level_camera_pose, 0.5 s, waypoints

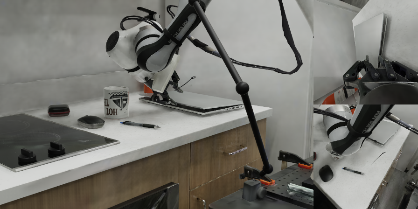R 69 266 1475, 60 60 53, -45 80 -39, 42. Camera 316, 0 20 98, 100 0 0
R517566619560560553455580461042

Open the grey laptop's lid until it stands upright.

R522559621563557552456582464042
